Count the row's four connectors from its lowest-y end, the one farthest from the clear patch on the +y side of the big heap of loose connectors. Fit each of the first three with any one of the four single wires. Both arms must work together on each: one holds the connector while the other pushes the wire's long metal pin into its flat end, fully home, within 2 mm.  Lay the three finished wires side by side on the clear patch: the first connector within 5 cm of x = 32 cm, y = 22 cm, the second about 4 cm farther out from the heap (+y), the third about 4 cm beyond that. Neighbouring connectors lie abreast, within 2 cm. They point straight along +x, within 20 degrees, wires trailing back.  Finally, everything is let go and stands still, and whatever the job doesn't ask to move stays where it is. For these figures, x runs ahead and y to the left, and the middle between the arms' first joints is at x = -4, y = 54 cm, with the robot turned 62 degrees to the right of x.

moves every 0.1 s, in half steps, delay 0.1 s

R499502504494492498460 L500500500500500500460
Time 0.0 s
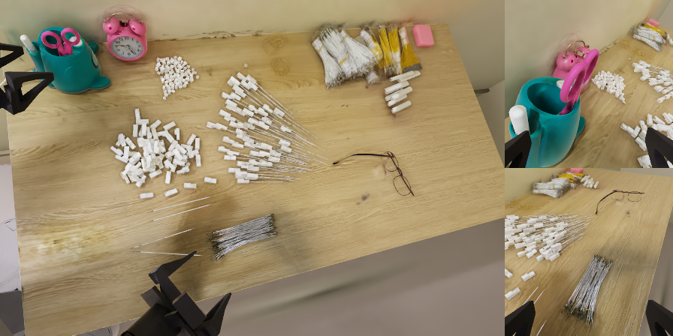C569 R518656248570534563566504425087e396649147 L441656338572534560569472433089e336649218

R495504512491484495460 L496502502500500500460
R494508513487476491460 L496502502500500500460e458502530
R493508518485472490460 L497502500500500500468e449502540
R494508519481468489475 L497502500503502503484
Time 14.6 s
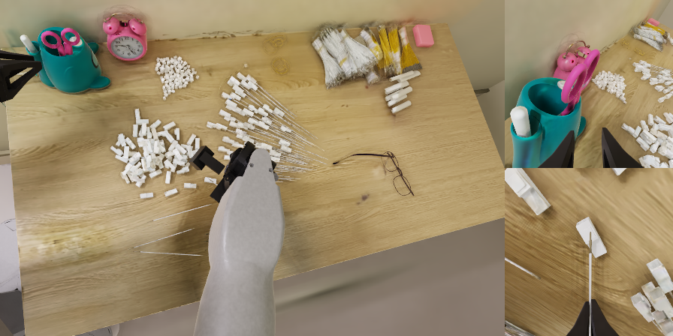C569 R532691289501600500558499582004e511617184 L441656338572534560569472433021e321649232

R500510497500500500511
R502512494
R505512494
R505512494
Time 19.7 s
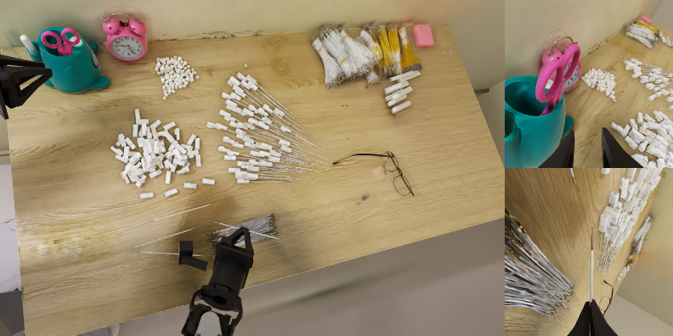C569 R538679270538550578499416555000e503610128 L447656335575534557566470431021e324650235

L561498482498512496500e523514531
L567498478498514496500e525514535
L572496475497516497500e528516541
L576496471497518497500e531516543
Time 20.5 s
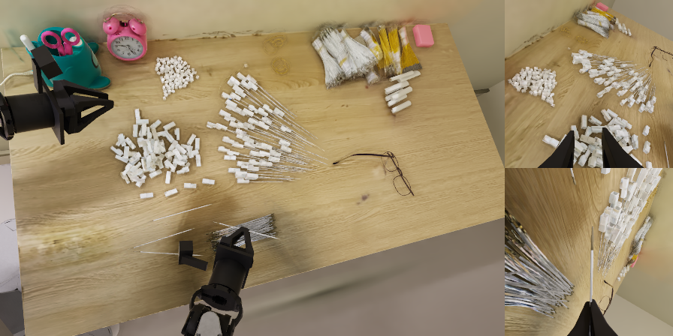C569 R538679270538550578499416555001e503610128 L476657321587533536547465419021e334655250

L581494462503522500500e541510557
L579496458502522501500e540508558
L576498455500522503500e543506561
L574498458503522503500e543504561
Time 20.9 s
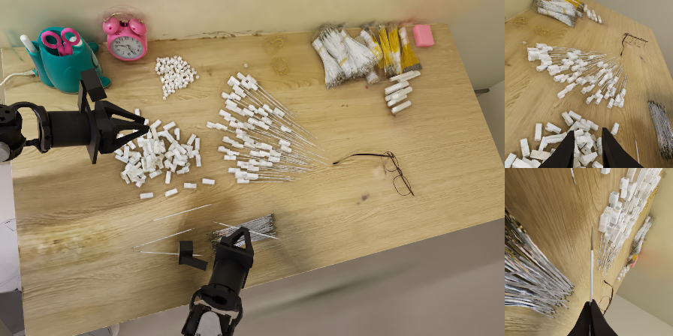C569 R538679270538550578499416555001e503610128 L492657310591534522534465413021e342657260

L569500460505522504500e543500564
L566504457506522505500e543498564
L562506459506522505500e543496564
L557510462508520507500e543494564
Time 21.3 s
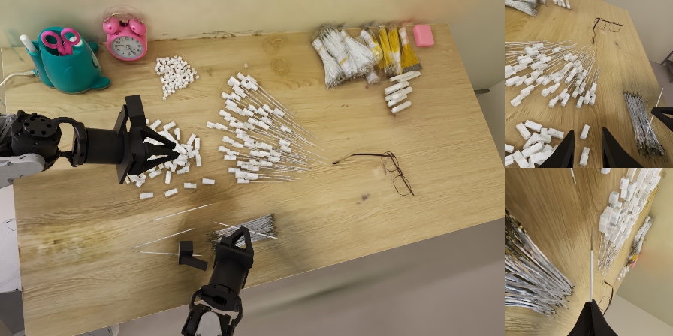C569 R538679270538550578499416555001e503610128 L505659299593537508521468408021e349657272

L552514468509520508500e541490565
L546516471508520509500e541488565
L541518477509518511500e540486564
L537518482511516509500e540484561
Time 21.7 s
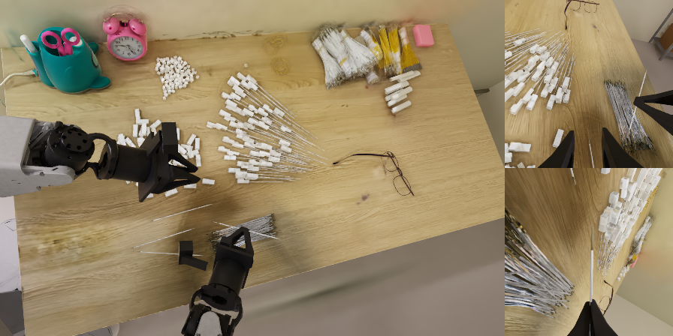C569 R538679270538550578499416555001e503610128 L514663290590543497509474404021e357655283

L533522486512516510500e538482560
L528526495511516512500e537480558
L524526500511514512500e535478560
L522526506512512510500e532476557
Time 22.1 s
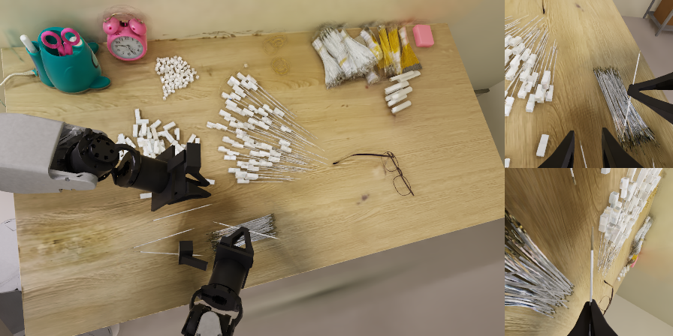C569 R538679270538550578499416555001e503610128 L519670286585551490500480402021e364651294

L518526510512512510500e531476553
L514526517514510512500e529474549
L511526520514508512500e527474548
L509524523512506510500e526474546
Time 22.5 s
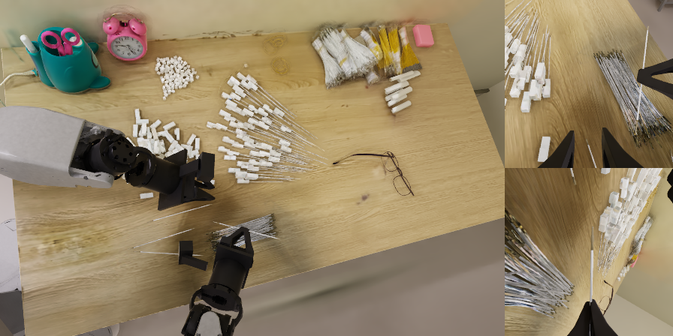C569 R538679270538550578499416555001e503610128 L521676286580559488493488401021e369647303

L508522528509506511500e523474544
L506522532511506509500e521474540
L505520534511504509500e519476535
L503516530511504509500e518478531
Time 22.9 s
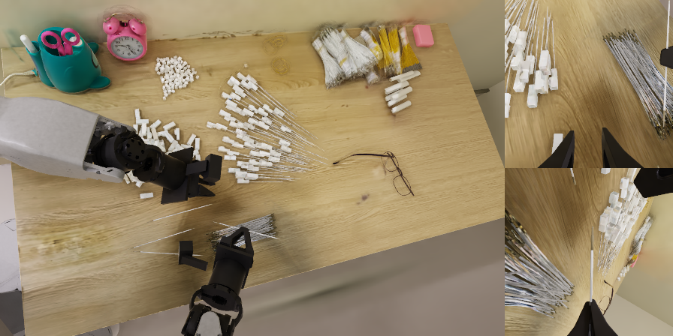C569 R538679270538550578499416555001e503610128 L521682290575565489490494401021e373642311

L502514525509504508500e516480527
L502510525508502507500e513482525
L502510525506502505500e509484521
L502508523505502504500e508488515
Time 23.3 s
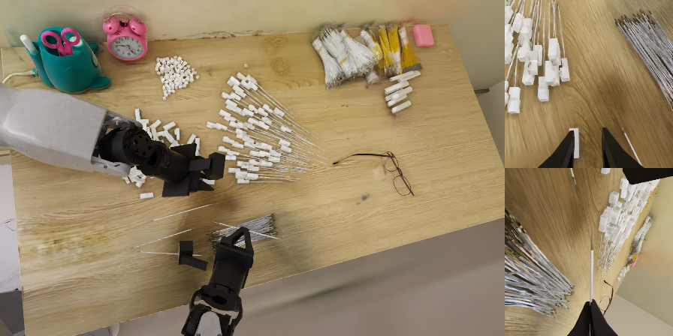C569 R538679270538550578499416555001e503610128 L521685294571570490488499401021e375639315

L501504517e505490512
L502502510e503494508
L500500506e503496505
hold
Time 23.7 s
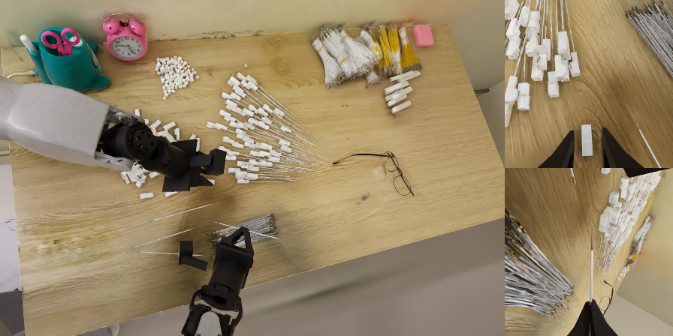C569 R538679270538550578499416555001e503610128 L521686296570571491488500401021e376638317

hold
L503496503
L503496500
hold
hold
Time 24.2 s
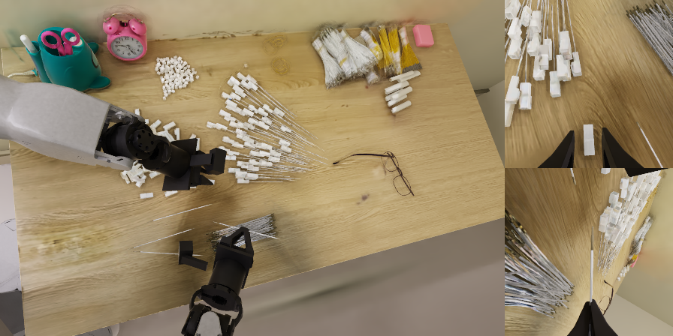C569 R538679270538550578499416555001e503610128 L521686296570571491488500401021e376638317

hold
L497504500502496501507
L494510500502494501507
L493510499
L491512495499494502500
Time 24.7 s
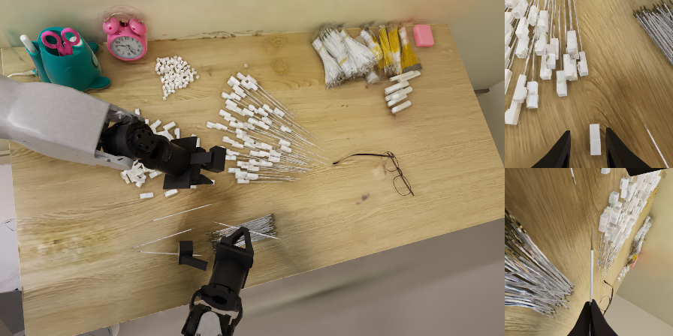C569 R538679270538550578499416555001e503610128 L521686298570571493490501401028e375638317

L491516498500494500500
L492514493e496498505
L495514493500498500500e501494508
L498516499
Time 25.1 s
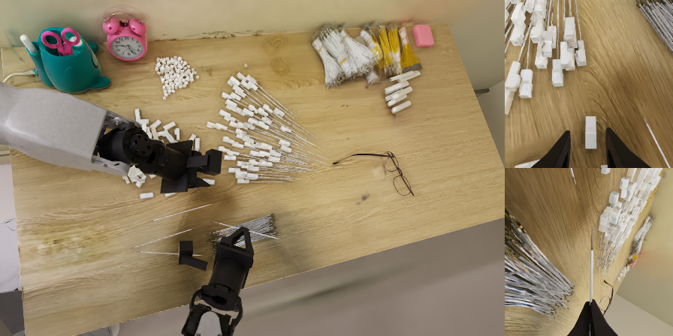C569 R538679270538550578499416555001e503610128 L518691294569572493492499400028e374639316

L504504514
L504506511
L500512506
L500514503
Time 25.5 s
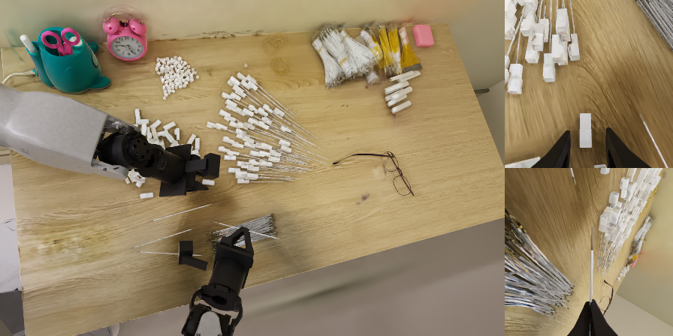C569 R538679270538550578499416555001e503610128 L519692296570571495493500400028e375639316

L499516502
L499520502e503494505
L497520500e505494507
L500500500500500500500
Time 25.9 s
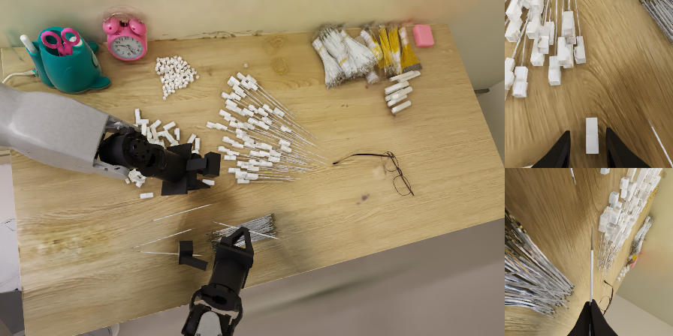C569 R538679270538550578499416555001e503610128 L520691297572570496493501400028e375638317

L500500500
L498500496
hold
hold
